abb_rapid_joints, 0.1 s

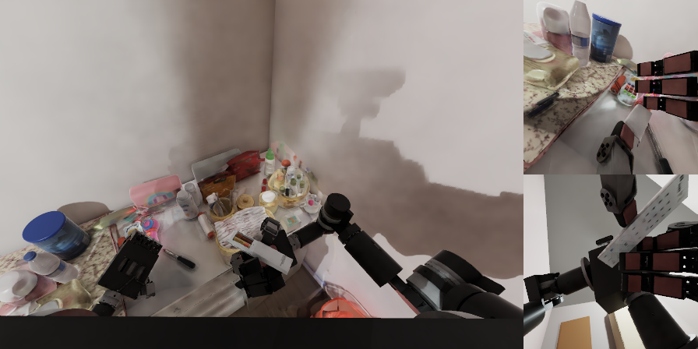R joints 138 -94 -130 -48 -58 -89 -125, 312 -5 377, 10 63 77, -98 22 -5, 14, tips -26 91 161, -22 131 158, -38 118 106, -36 140 84. L joints 85 50 -8 -95 86 69 -80, 388 417 90, 38 -38 -84, -84 -53 -14, 55, tips -25 -98 157, -15 -165 176, -32 -174 142, -31 -192 114. Torso joints 26. Base. Camera 111 -2 862, 68 -1 -73, 0 -100 1
T_ROB_R: MoveAbsJ [138.5,-93.8,-130.4,-48.5,-58.0,-89.2,-124.6], vmax, fine, tool0;
T_ROB_R: g_MoveTo 13.8;
T_ROB_R: Set_thumb [-25.9,91.2,161.1];
T_ROB_R: Set_index [-22.1,130.6,158.3];
T_ROB_R: Set_middle [-37.8,118.1,105.8];
T_ROB_R: Set_ring [-36.0,139.8,83.7];
T_ROB_L: MoveAbsJ [84.5,50.4,-7.8,-95.3,86.2,68.6,-80.0], vmax, fine, tool0;
T_ROB_L: g_MoveTo 54.7;
T_ROB_L: Set_thumb [-25.5,-97.6,157.2];
T_ROB_L: Set_index [-14.9,-165.2,175.5];
T_ROB_L: Set_middle [-32.4,-173.8,141.9];
T_ROB_L: Set_ring [-30.9,-192.1,114.1];
Set_torso [26.2];
Set_base [0.0,0.0,0.0];

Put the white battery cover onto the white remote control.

T_ROB_R: g_MoveTo 12.2;
T_ROB_R: Set_thumb [-25.6,91.3,161.1];
T_ROB_R: Set_index [-22.4,131.3,159.0];
T_ROB_R: Set_middle [-37.9,117.3,105.1];
T_ROB_R: Set_ring [-35.9,139.7,83.6];
T_ROB_L: MoveAbsJ [79.5,51.3,-9.4,-96.4,86.5,60.9,-83.1], vmax, fine, tool0;
T_ROB_L: g_MoveTo 53.6;
T_ROB_L: Set_thumb [-25.4,-97.6,157.1];
T_ROB_L: Set_index [-14.8,-165.4,175.7];
T_ROB_L: Set_ring [-30.5,-192.9,114.6];
